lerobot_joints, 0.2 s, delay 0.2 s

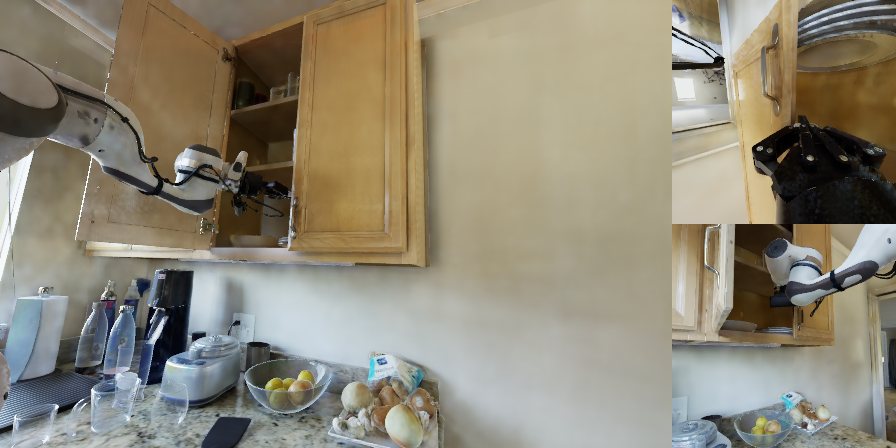R joints -88 -21 94 -84 -55 125 80, 703 74 680, 68 -71 -17, 72 69 0, 0. Camera 8 -420 446, 88 44 17, 44 -90 4
{"j1.pos": -88.2, "j2.pos": -21.5, "j3.pos": 93.8, "j4.pos": -84.3, "j5.pos": -54.5, "j6.pos": 125.1, "j7.pos": 79.7, "grip.pos": 0}

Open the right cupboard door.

{"j1.pos": -53.0, "j2.pos": -21.2, "j3.pos": 61.4, "j4.pos": -98.0, "j5.pos": -54.7, "j6.pos": 124.8, "j7.pos": 78.9, "grip.pos": 0}
